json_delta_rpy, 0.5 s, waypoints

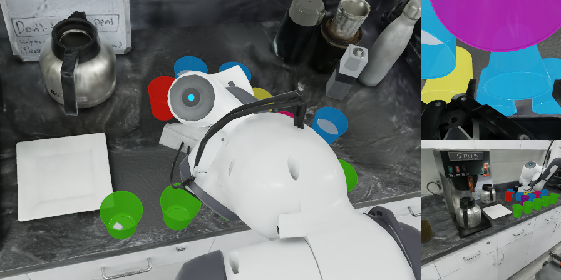R 718 -102 87, 50 -35 -79, 54 84 -3, 88. Camera 178 164 854, 49 -26 -83, -24 -96 15

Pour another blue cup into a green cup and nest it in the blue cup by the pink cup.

{"arm": {"position": {"x": 11.6, "y": -2.9, "z": -12.0}, "rotation": {"roll": 1.5, "pitch": -0.7, "yaw": 0.1}}}
